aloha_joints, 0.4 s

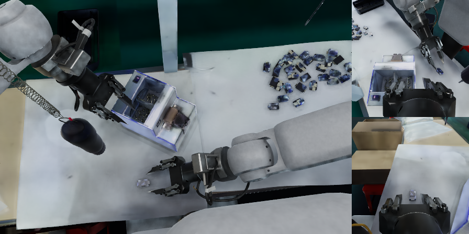R joints -144 -43 77 137 64 -11 3, 198 81 41, -3 77 -64, 100 3 0, 45. L joints 115 38 -82 -103 -55 -2 74, 348 108 173, -32 -47 -82, -83 56 0, 37. Camera 121 23 879, 28 -3 -96, -12 -99 0
[2.007, 0.671, -1.428, -1.794, -0.958, -0.030, 1.296, 0.42, -2.513, -0.745, 1.338, 2.396, 1.119, -0.198, 0.057, 0.52]

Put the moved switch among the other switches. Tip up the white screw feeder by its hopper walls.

[2.031, 0.680, -1.415, -1.814, -0.943, -0.032, 1.248, 0.43, -2.544, -0.777, 1.343, 2.373, 1.115, -0.189, 0.079, 0.52]
